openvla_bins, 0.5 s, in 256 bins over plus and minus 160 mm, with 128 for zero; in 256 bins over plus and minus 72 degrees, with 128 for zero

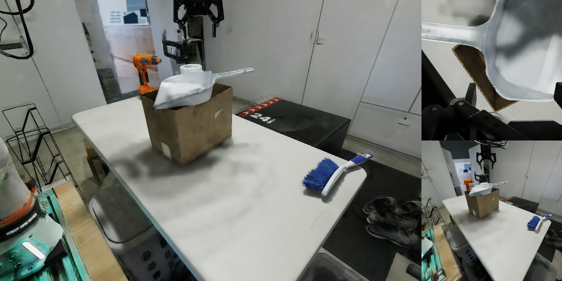R -34 -322 658, 4 84 53, -97 16 -19, 89. Camera 460, -3 -84 -54

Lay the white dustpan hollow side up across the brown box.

128 129 128 128 128 128 255
